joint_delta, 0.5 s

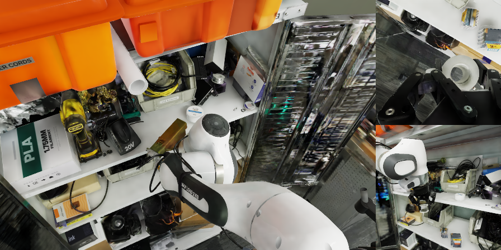R joints -6 -6 9 -132 16 142 139, 568 54 296, 28 19 -94, 54 -84 0, 49. Camera 95 214 1150, 58 -24 -78, -37 -93 1

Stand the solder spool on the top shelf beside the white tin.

R473620470734509415469460
